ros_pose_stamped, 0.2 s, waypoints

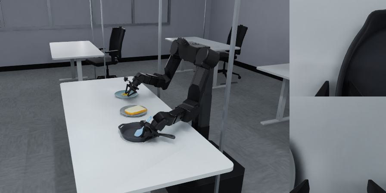R 438 -228 93, 64 -1 -77, 2 -100 3, 59. L 521 392 24, 63 -14 -77, 9 -96 25, 19. Camera 971 1696 796, -31 -89 -34, -94 33 0
right_pose: {position: {x: 0.4377, y: -0.2277, z: 0.0930}, orientation: {x: 0.940, y: 0.015, z: 0.341, w: 0.012}}
right_gripper: {position: 0.0592}
left_pose: {position: {x: 0.5210, y: 0.3924, z: 0.0243}, orientation: {x: 0.936, y: 0.086, z: 0.326, w: 0.105}}
left_gripper: {position: 0.0189}

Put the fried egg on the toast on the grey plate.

right_pose: {position: {x: 0.4377, y: -0.2276, z: 0.0929}, orientation: {x: 0.940, y: 0.015, z: 0.341, w: 0.011}}
right_gripper: {position: 0.0599}
left_pose: {position: {x: 0.5203, y: 0.3929, z: 0.0243}, orientation: {x: 0.936, y: 0.086, z: 0.325, w: 0.105}}
left_gripper: {position: 0.0301}
